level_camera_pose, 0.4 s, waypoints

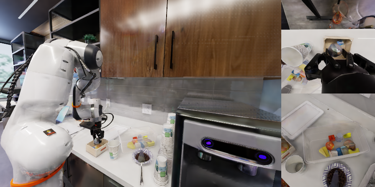R -335 470 743, 5 100 -3, -87 6 49, 58. Camera 558, 0 10 99, 100 -2 0
R416618436505600497413506549058

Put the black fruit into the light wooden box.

R414627436503600498413503550019
